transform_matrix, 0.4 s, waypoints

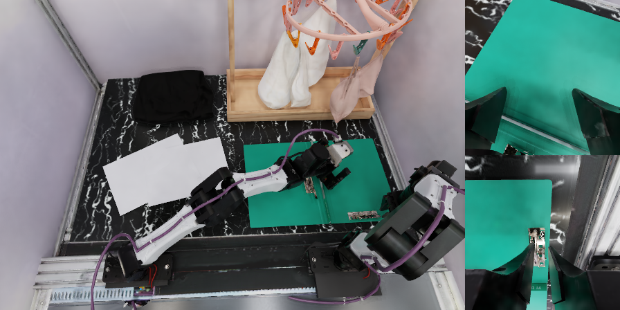R 127 -463 55, 0 -20 -98, -100 -1 0, 20. L 301 -336 42, 35 -85 -39, -93 -38 1, 91. Camera -104 20 899, 48 -1 -88, -4 -100 -1
right matrix: 0.007 -1.000 -0.004 0.127 -0.981 -0.006 -0.196 -0.463 0.196 0.005 -0.981 0.055; gripper: 0.020
left matrix: 0.155 -0.925 0.346 0.301 -0.359 -0.379 -0.853 -0.336 0.920 0.008 -0.391 0.042; gripper: 0.091

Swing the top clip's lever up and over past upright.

right matrix: 0.008 -1.000 -0.003 0.127 -0.980 -0.007 -0.196 -0.463 0.196 0.005 -0.981 0.055
left matrix: 0.185 -0.925 0.332 0.300 -0.436 -0.380 -0.816 -0.329 0.881 0.006 -0.473 0.014
